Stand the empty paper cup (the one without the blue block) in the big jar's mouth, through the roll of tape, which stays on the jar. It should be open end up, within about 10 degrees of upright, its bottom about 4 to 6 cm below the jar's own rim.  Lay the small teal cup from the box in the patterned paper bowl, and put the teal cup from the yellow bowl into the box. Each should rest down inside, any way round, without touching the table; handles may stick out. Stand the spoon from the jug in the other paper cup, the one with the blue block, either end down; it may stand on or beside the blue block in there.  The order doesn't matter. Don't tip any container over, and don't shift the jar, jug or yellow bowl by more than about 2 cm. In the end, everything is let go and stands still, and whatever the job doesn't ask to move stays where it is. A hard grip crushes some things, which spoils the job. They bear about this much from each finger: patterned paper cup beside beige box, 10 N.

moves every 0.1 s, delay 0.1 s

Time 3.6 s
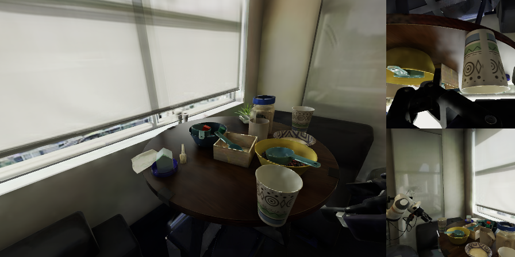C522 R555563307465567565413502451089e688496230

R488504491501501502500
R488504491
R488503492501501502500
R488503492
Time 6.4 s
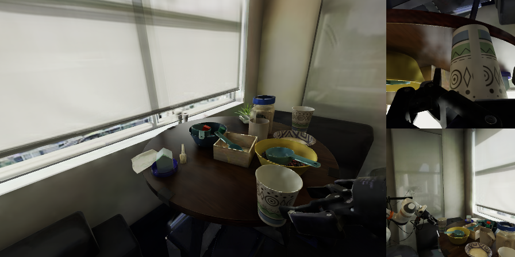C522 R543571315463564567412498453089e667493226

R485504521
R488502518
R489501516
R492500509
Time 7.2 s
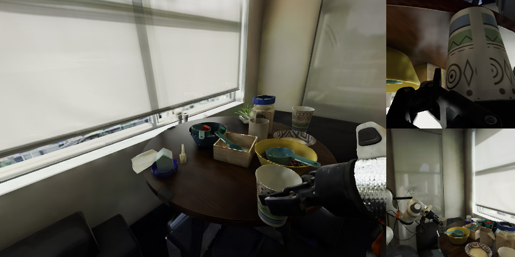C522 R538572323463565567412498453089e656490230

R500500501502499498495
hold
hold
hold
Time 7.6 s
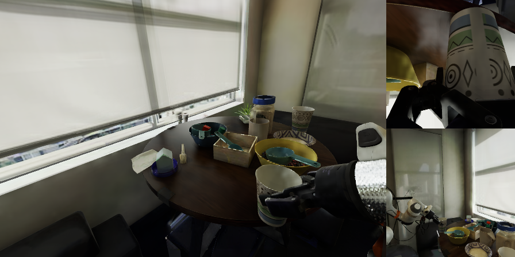C522 R537572323463564567413500451083e656490230

hold
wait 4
R501495500
R501491500
R501487500
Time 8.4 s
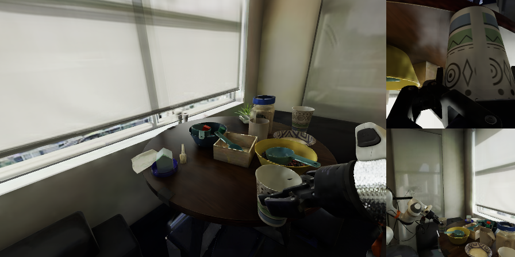C522 R537571323463564567413500451083e656490230

R502483500
R503476500
R504470498
R504456497
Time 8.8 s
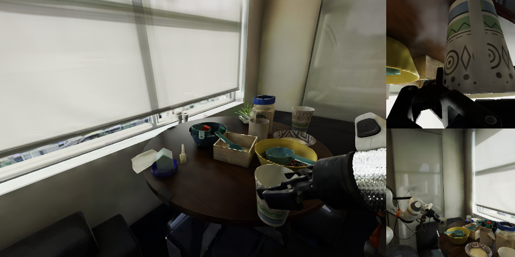C522 R536567324463564568412500452083e657490230

R504445496
R505444496
R505447496
R506466496
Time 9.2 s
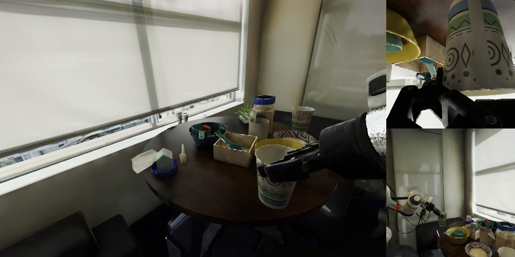C522 R536552324463563568412500452084e663488232

R506482496
R507494496
R507498496
R507499496
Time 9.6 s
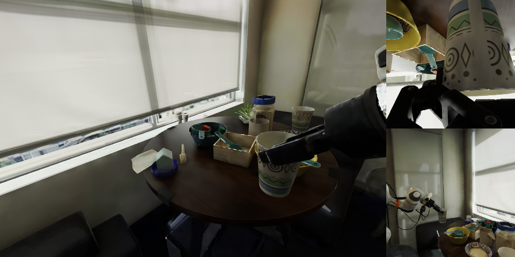C522 R536546324463563568412501452084e666488233

R507498496
R506498496
R505499498
R504501499
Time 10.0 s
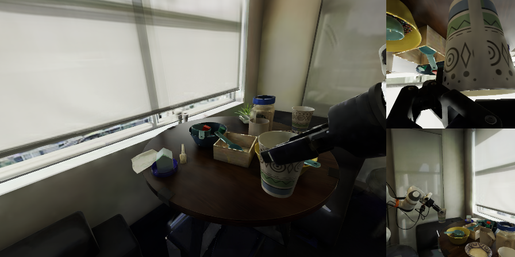C522 R537545323463564567412500452084e667488233

R503502501
R502502501
hold
hold
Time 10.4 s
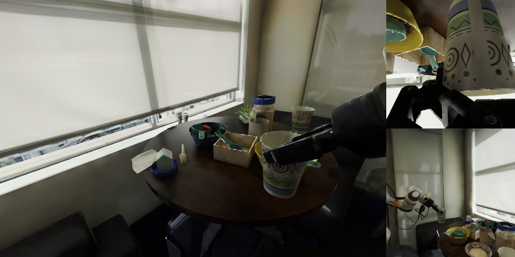C522 R538545323463564567412501452084e668488233

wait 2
R504496514
R508491527
R508492526
R508491531
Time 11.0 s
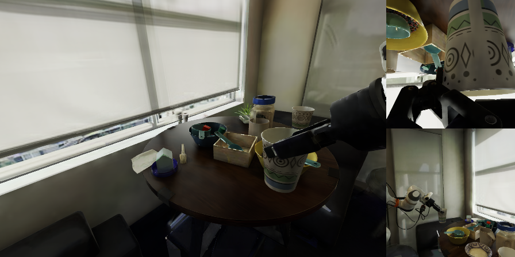C522 R540544327464564568412501453084e668488233

R508491535
R509490541
R505493533
R504494536
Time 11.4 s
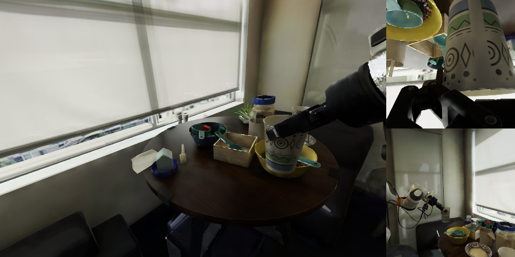C522 R544540337464564568412500453084e668486235

R504493538
R507491544
R504494536
R504493537
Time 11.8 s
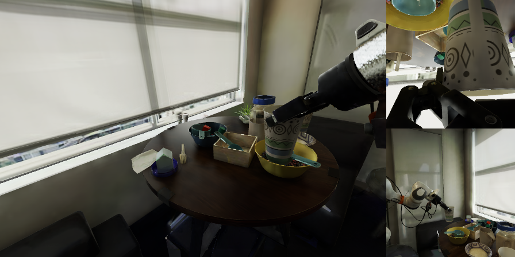C522 R548537347464564567412500453084e667484238

R504492539
R506488545
R502491537
R501490539
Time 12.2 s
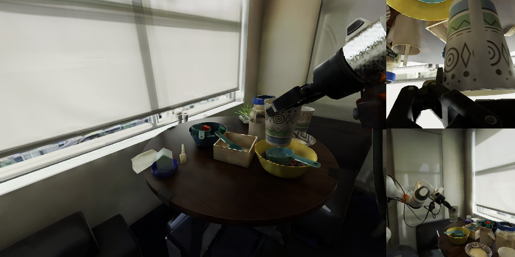C522 R552535357464564567412500453084e666482242

R501489541
R503486547
R500489539
R501489541
